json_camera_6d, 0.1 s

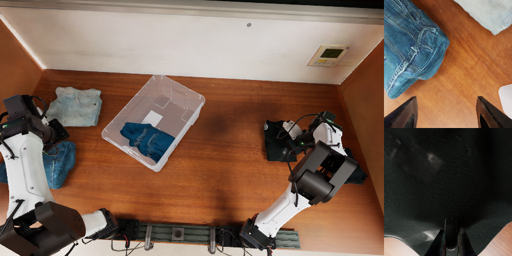R 423 80 914, -12 30 95, 84 -48 25, 9. L -465 37 714, -29 14 95, 74 -60 31, 50. Camera 893, 2 -45 -89
{"right": {"position": [0.423, 0.080, 0.914], "rotation": [-0.532, -0.825, 0.192, 0.839, -0.482, 0.252], "gripper": 0.009}, "left": {"position": [-0.465, 0.037, 0.714], "rotation": [-0.612, -0.788, -0.070, 0.736, -0.599, 0.315], "gripper": 0.050}}

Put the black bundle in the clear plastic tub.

{"right": {"position": [0.421, 0.074, 0.896], "rotation": [-0.529, -0.823, 0.206, 0.839, -0.470, 0.274], "gripper": 0.000}, "left": {"position": [-0.465, 0.036, 0.715], "rotation": [-0.611, -0.789, -0.070, 0.737, -0.599, 0.314], "gripper": 0.050}}
